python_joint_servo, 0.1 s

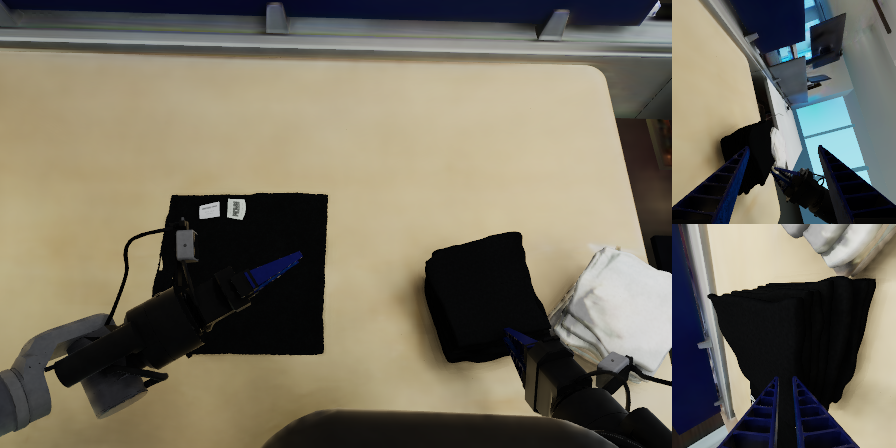R joints 30 -22 -4 -130 -46 42 -25, 310 -249 109, 76 20 -62, -60 -16 -79, 16. L joints -28 66 -66 -99 41 -37 7, 384 84 219, 58 -81 1, -23 -16 96, 71. Camera 137 14 889, 41 2 -91, 4 -100 0
right.servo_j([0.518, -0.383, -0.071, -2.269, -0.797, 0.725, -0.440])
right.gripper.move(0.016)
left.servo_j([-0.484, 1.146, -1.144, -1.730, 0.707, -0.653, 0.130])
left.gripper.move(0.071)

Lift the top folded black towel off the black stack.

right.servo_j([0.509, -0.381, -0.063, -2.250, -0.796, 0.714, -0.449])
right.gripper.move(0.015)
